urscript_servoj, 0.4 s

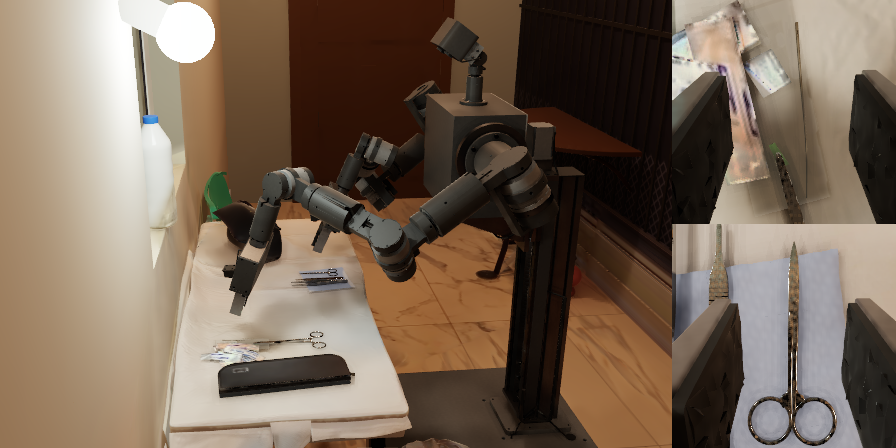R joints 146 -107 23 91 27 -117 -101, 378 -91 89, 39 0 -92, 1 -100 0, 27. L joints -148 -77 147 -73 -45 84 -34, 583 272 100, 29 -13 -95, -23 -97 7, 33. Camera 526 1775 833, -10 -93 -34, -99 10 0
servoj([2.5508, -1.8679, 0.3976, 1.5943, 0.4789, -2.0418, -1.7572]) # right
rq_move(176) # right
servoj([-2.5859, -1.3490, 2.5659, -1.2667, -0.7904, 1.4630, -0.5880]) # left
rq_move(157) # left

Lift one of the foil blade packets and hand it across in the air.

rq_move(180) # right
servoj([-2.5821, -1.2244, 2.5360, -1.3026, -0.8032, 1.4122, -0.3934]) # left
